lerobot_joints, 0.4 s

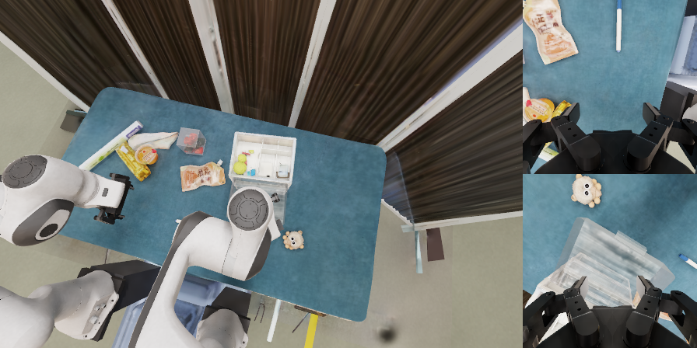R joints 1 -22 -4 -153 1 141 93, 431 -262 246, 17 2 -99, -63 77 -9, 66. L joints -7 -30 -10 -159 -7 129 27, 336 150 232, 0 0 -100, -99 -11 0, 85. Camera 330 -305 956, 28 8 -96, 26 -97 0
{"right_j1.pos": 1.4, "right_j2.pos": -21.7, "right_j3.pos": -3.7, "right_j4.pos": -153.4, "right_j5.pos": 0.5, "right_j6.pos": 141.5, "right_j7.pos": 93.2, "right_grip.pos": 77, "left_j1.pos": -6.7, "left_j2.pos": -30.1, "left_j3.pos": -10.5, "left_j4.pos": -159.2, "left_j5.pos": -6.6, "left_j6.pos": 129.2, "left_j7.pos": 26.9, "left_grip.pos": 100}

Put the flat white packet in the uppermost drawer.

{"right_j1.pos": 6.7, "right_j2.pos": -8.2, "right_j3.pos": -8.3, "right_j4.pos": -136.6, "right_j5.pos": 1.2, "right_j6.pos": 133.6, "right_j7.pos": 66.0, "right_grip.pos": 75, "left_j1.pos": -6.7, "left_j2.pos": -30.1, "left_j3.pos": -10.5, "left_j4.pos": -159.2, "left_j5.pos": -6.6, "left_j6.pos": 129.2, "left_j7.pos": 26.9, "left_grip.pos": 100}
